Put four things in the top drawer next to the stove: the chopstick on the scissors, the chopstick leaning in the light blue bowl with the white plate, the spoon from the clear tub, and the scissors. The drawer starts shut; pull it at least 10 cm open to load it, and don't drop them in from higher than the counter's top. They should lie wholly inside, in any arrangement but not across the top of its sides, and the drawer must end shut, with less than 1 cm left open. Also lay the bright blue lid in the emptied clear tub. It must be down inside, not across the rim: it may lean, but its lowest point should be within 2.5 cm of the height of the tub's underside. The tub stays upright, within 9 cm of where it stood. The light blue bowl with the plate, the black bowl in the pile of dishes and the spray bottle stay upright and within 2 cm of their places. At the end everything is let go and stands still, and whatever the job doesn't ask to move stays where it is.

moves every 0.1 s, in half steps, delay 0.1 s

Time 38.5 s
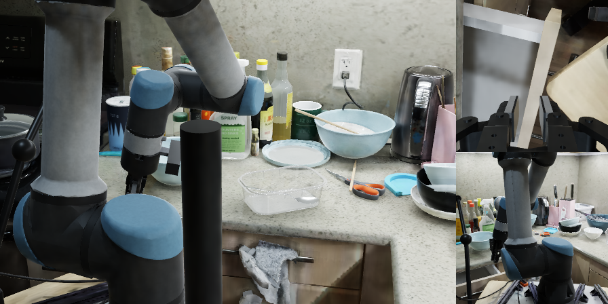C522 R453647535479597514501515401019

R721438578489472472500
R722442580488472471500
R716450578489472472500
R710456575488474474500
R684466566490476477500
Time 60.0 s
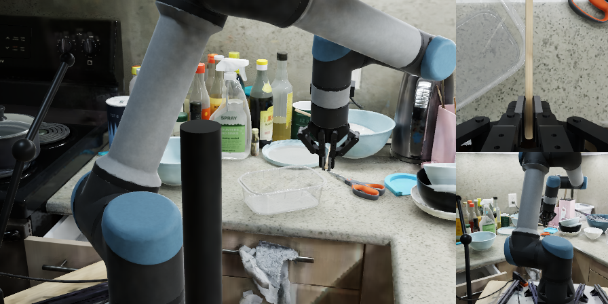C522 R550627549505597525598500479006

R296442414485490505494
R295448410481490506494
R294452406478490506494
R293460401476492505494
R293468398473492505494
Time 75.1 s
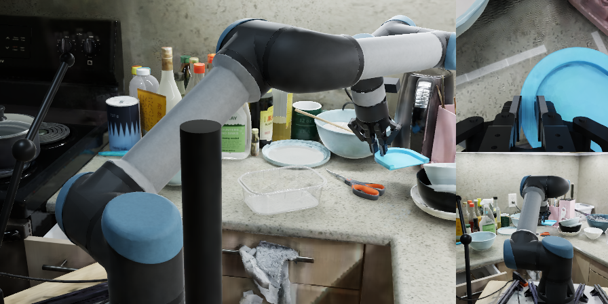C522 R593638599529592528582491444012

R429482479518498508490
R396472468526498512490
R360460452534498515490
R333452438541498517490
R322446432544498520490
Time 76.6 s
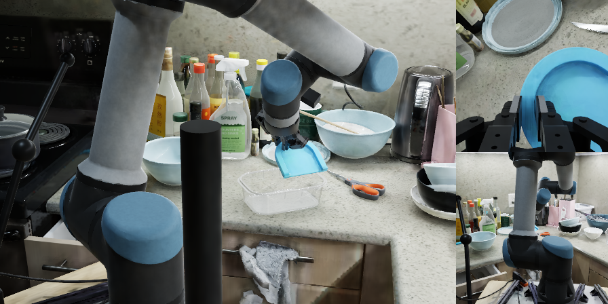C522 R528627577508567573580540455012

R457592484511500504490
R480584486
R493576485498500501490
R500562487
R501550489
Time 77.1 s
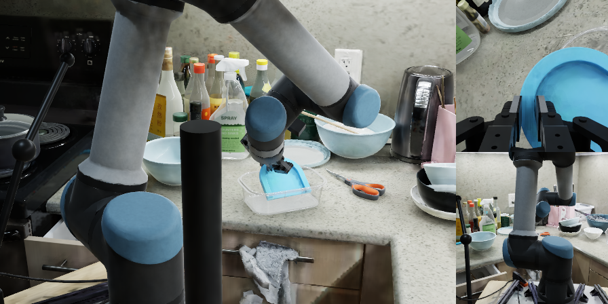C522 R523639575507564576580543457012

R502534493
R502524496
R502516496
R502510499
R502508499
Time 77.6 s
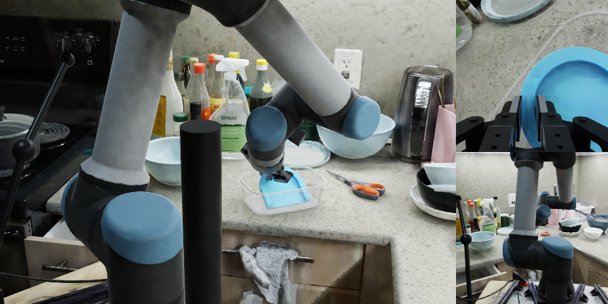C522 R523643574507565576580542457012

R502506499
R500506500
hold
hold
hold
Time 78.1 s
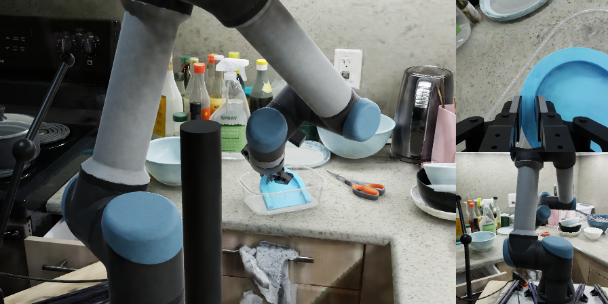C522 R523643574507565576580542457012

hold
hold
hold
R500498500498502501514
R500498500498502501514
R500498500500502500514
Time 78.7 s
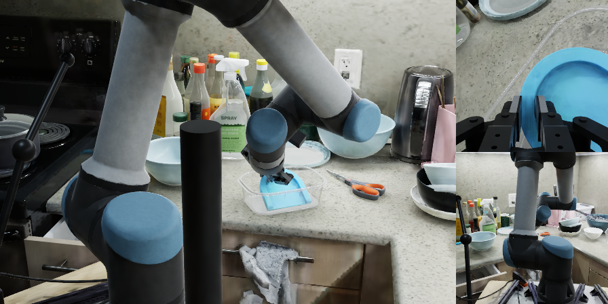C522 R523644574507565575579543456012

R500498500500500500514
R507478502500504503508
R514460504500508506500
R526430530500522516500
R538406557502534524500
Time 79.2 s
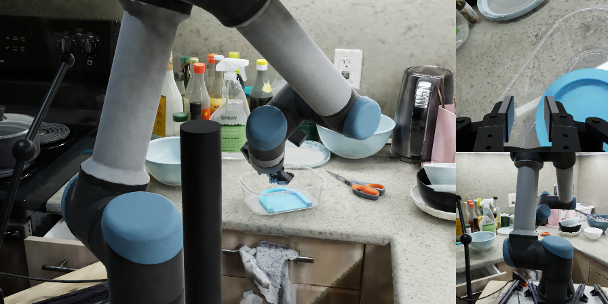C522 R523642574507566575578544454026

R549398606506550537500
R556400647508564549500
R558416683510574555500
R557432704511578562500
R556450718512582563500
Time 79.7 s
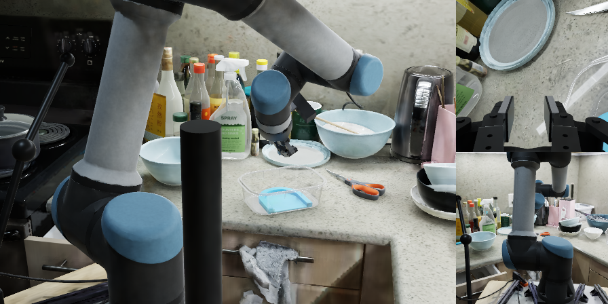C522 R531628593515567573548560436026

R556462724512582563500
R553472721511580562500
R552480716511576559500
R544486689510566552500
R536490661510556545500
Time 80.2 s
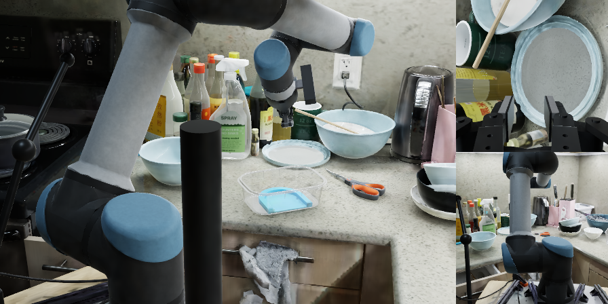C522 R539623622522568570502571430026

R528494627506544534500
R521496598505534527500
R515498572503526519500
R512498553503518513500
R507500536502512509500
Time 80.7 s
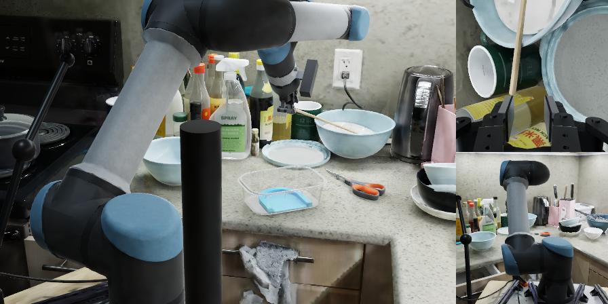C522 R544622642525571566472571435026

R506500522501506504500
R503502513
R504502507
R501502504
R501502504
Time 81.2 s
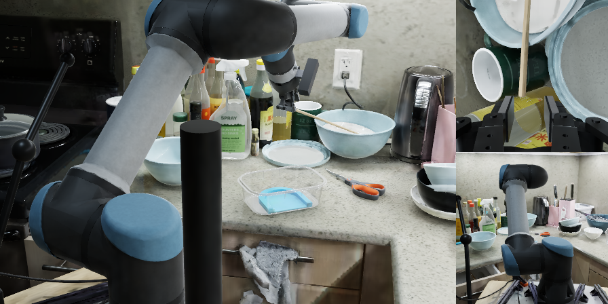C522 R544622644526571566469571436026

hold
hold
hold
hold
hold
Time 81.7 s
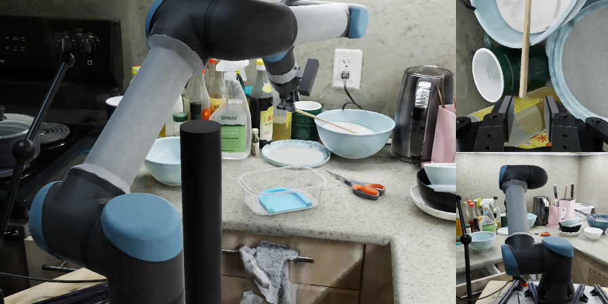C522 R544622645526571566469571436026

hold
R512510508500504500500
R523518517500506500500
R536534532500508500500
R545546543500510500500
R541548544500508500500
R535548544500506500500
R526540536
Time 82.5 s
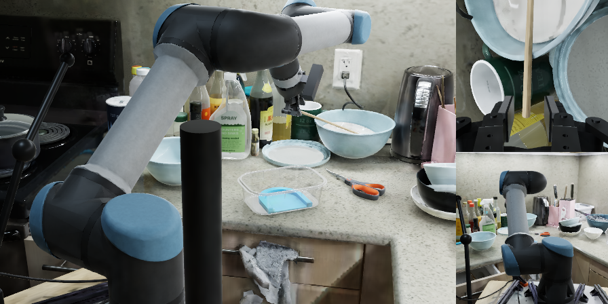C522 R550628650528571565466571438026

R519532528
R511522519
R508514512
R504508505
R503504503
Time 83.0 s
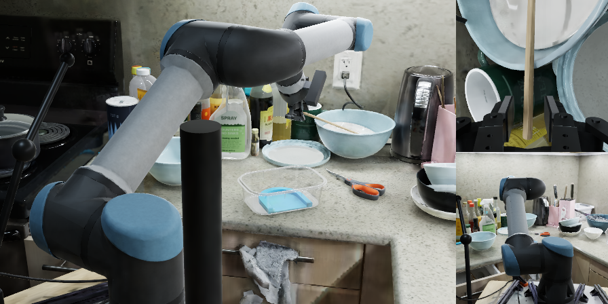C522 R552631654529571565466571438026

hold
hold
hold
hold
hold
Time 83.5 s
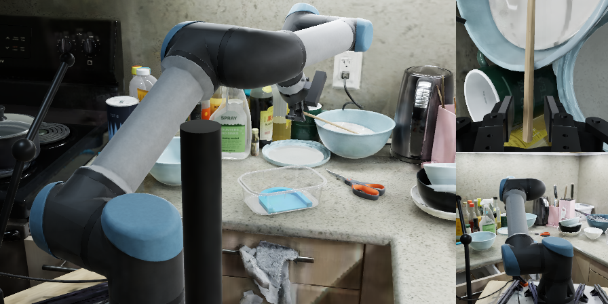C522 R552632654529571565466571438026

R499500498500500500474
R499498498500500500474
R499498498500500500474
hold
R496482495500500500487
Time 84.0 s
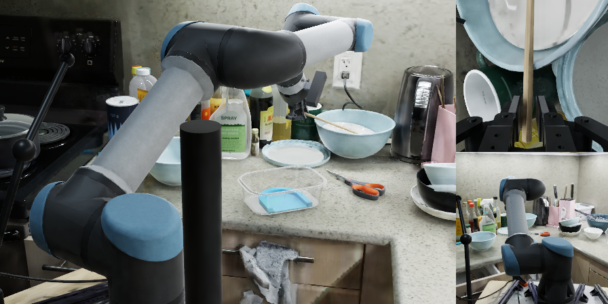C522 R552632654529571564466570438010

R493468492500500500493
R488440486500500500493
R483418480500500500493
R482410479
R482410479
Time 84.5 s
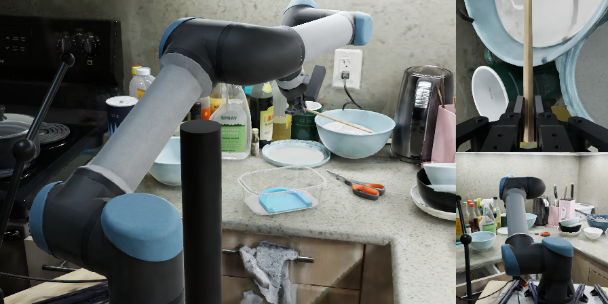C522 R551627653529571564466570438007

R484422482
R487432485
R490444488
R492452491
R495464494
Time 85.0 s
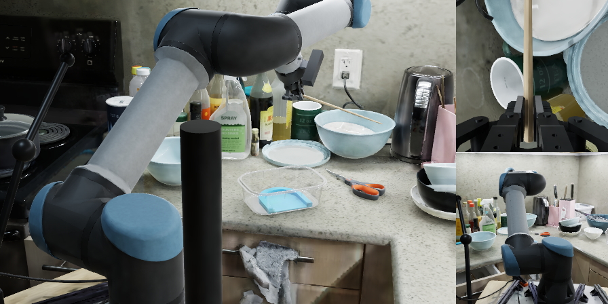C522 R548616650529571564465570437007

R497474497
R499480498
R500484500
R501486502
R501488502
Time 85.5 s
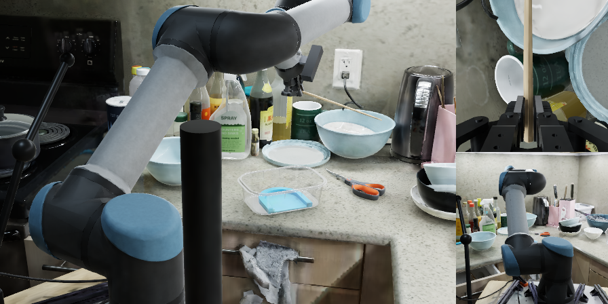C522 R548614649529571564466570437007

R501492502
R500496500
hold
hold
hold
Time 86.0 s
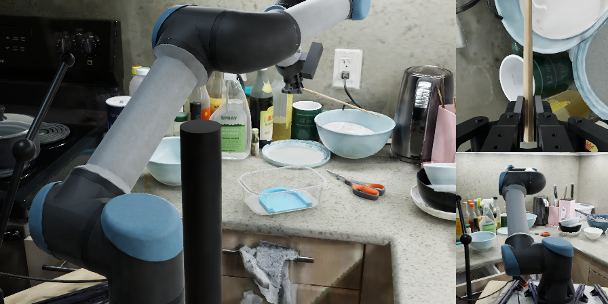C522 R548613649529571565466571438007

R500504500
R500506500
R500504500
R500504500
R500504500
R500504500
R490502485499494498493
R478500469495490497493
R452494436491478492493
R432484406485466486493
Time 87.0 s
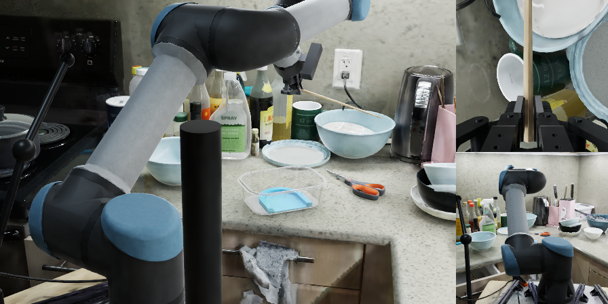C522 R546613647528572564468570436007

R409478373480454483493
R392476348476446481493
R378476331472440482493
R370476322468438485493
R366478317467438489493
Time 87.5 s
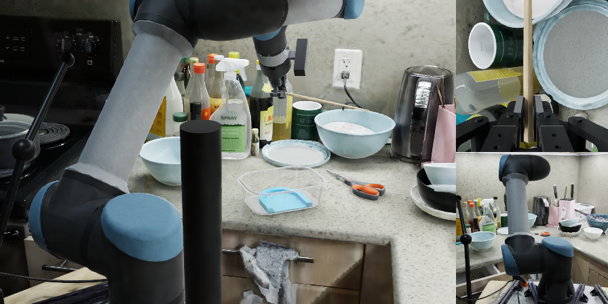C522 R533611629519577561489564424007

R362478316465438490493
R360480314464438495493
R360480314462438496493
R362482313461438497493
R362482313460440500493
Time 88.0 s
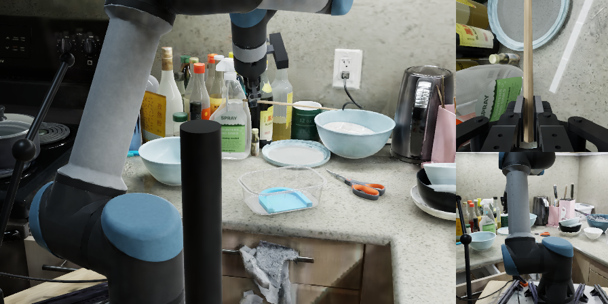C522 R512608602504587550519548414007

R362482313460440500493
R362484313460440503493
R362484310460442503493
R362486310459442504493
R364488309459444504493
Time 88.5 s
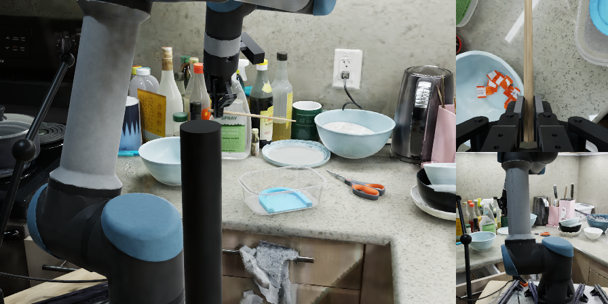C522 R492606574492595529545530416007

R364492309457444505493
R366496309458444507493
R366500309457444508493
R366510309458444510493
R368518310457444511493
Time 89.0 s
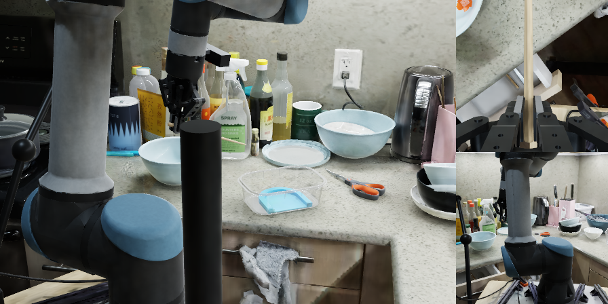C522 R469606543483599501570513429007

R368536320457446511493
R371550329457446511493
R386564358462450511493
R401574385467454510493
R418588423475460511493
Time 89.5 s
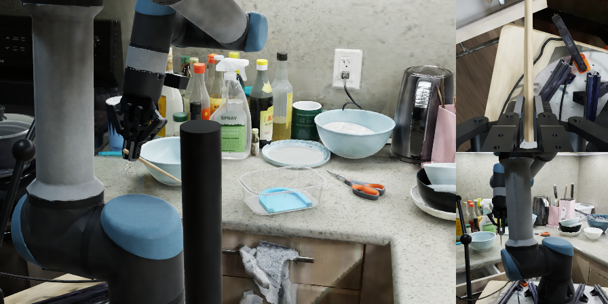C522 R452612520481595477585505447007

R430600452479464510493
R443608486488468508493
R455612510495470507493
R465612533502474506493
R472614548508476503493
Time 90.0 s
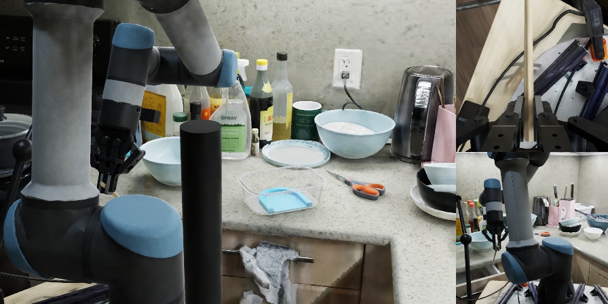C522 R441628514482592465594505465007

R479610558511478501493
R482606565516480500493
R485602568517482498493
R488598571519484497493
R490596574520486496493
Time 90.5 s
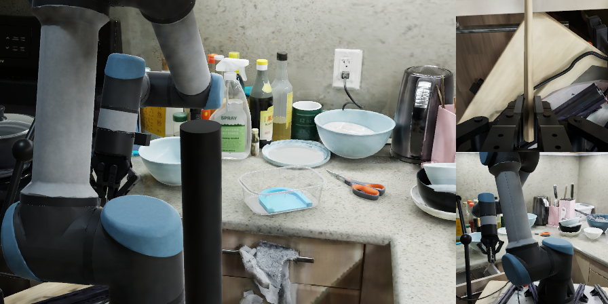C522 R438644522485594469597507476007

R492594576522486494493
R493590580526488493493
R495586583528488492493
R497580585532490491493
R498576586532490491493
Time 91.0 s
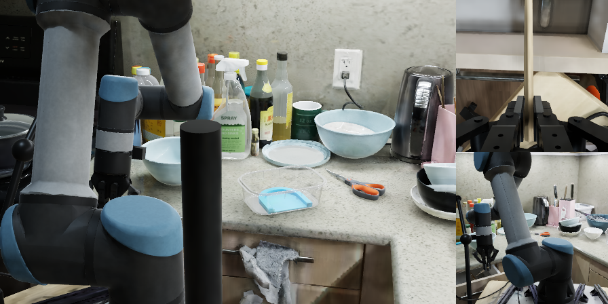C522 R437656532490597478598506482007

R498572584536492490493
R498570581538494489493
R497574574541496489493
R497578566545496488493
R495584552545496488493
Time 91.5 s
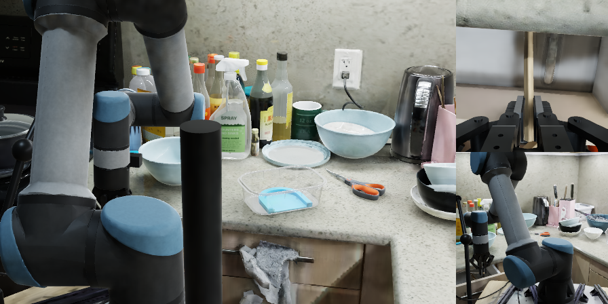C522 R437668545496600499599503487007

R494588539546498489493
R494580526539498490493
R494570518535498491493
R495554512526498493493
R495542507520498496493
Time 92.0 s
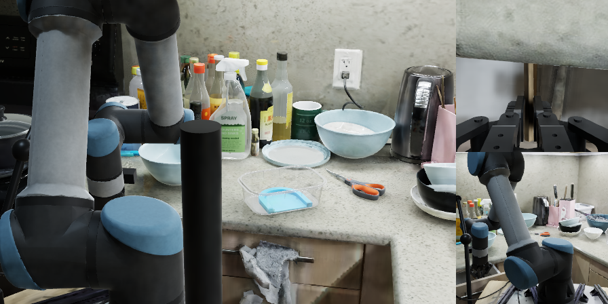C522 R436680551502598520599501489007

R497528503513500497493
R498518501509500498493
R500512500
R500508500
R499504498
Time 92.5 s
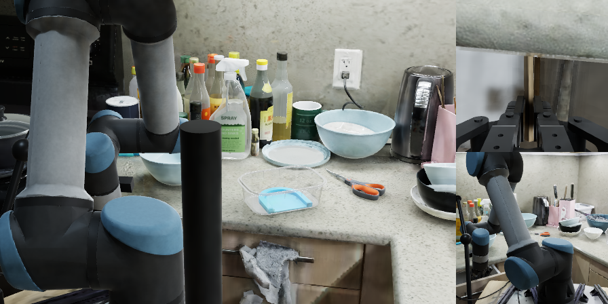C522 R436683551503597526599500489007

hold
hold
hold
hold
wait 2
R500500500498500501524
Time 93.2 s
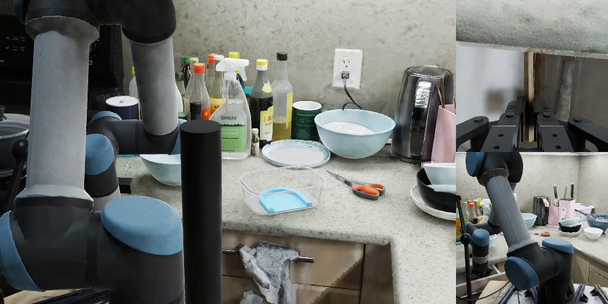C522 R436684551503596526599500489007

R500500500498500501524
R500500500498500501524
R501498502500500500524
R510482499500500500515
R517466498
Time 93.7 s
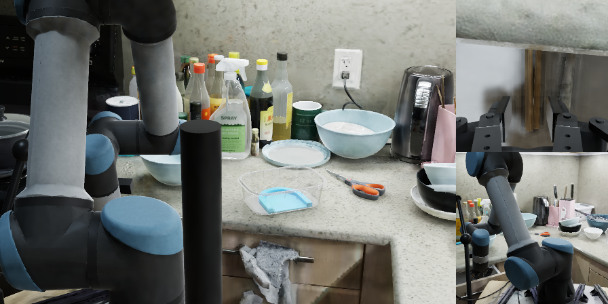C522 R436684551503597525599500489031

R530442492500498500500
R541422486
R560400477499494498500
R574382473499492498500
R593372476499490498500
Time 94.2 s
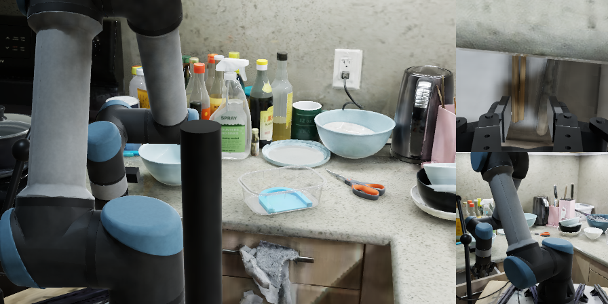C522 R441675549503597525600500490031

R605366478499486498500
R623368489499484498500
R636370499499480498500
R654374513499478498500
R668378526499476498500
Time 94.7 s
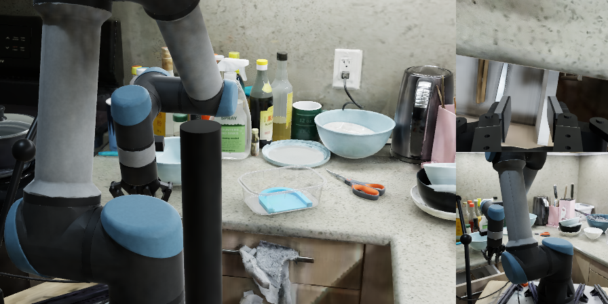C522 R459654547501597523600499499031

R680384540500474497500
R688390552500472497500
R694402559500470497500
R699410566502470496500
R703424570500470497500
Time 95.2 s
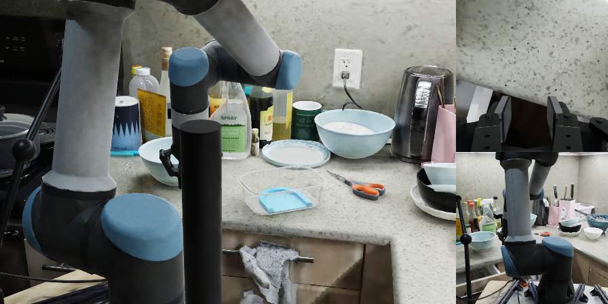C522 R486638555499597523599498513031

R706436573500470497500
R709452576502468499500
R711464576502468499500
R713478578502468499500
R713488578502468499500
